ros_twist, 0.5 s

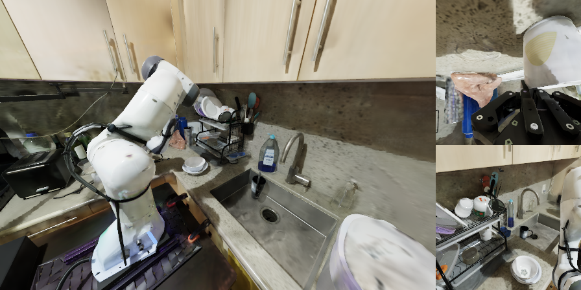R 212 579 99, 42 74 -53, -82 56 12, 9. Camera -9 -413 561, 62 66 -42, 73 -68 1

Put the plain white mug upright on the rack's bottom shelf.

twist: {linear: {x: 0.000, y: 0.000, z: 0.060}, angular: {x: 0.00, y: 0.00, z: 0.00}}
gripper: {position: 0.000}
